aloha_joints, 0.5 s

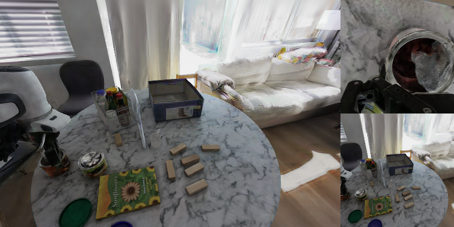R joints 6 3 7 -161 4 161 26, 351 81 38, -6 2 -100, 31 95 0, 88. Camera 296 -466 504, 67 47 -57, 57 -82 1
[0.103, 0.047, 0.115, -2.804, 0.069, 2.817, 0.457, 1.00]

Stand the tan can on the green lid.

[0.102, 0.044, 0.115, -2.808, 0.070, 2.818, 0.455, 0.50]
